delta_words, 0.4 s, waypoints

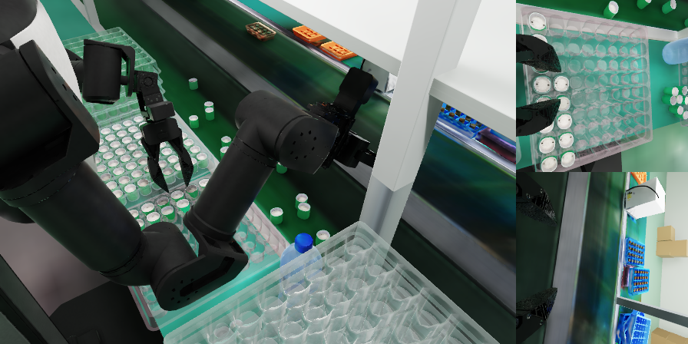R 237 537 635, 61 59 53, 66 -1 -75, 92. L -201 667 669, 22 87 -44, -89 -1 -46, 42. Camera 756, 0 68 73, 100 1 0

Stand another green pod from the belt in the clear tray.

L left 16 up 31 away 30 tipaway 0 open 1
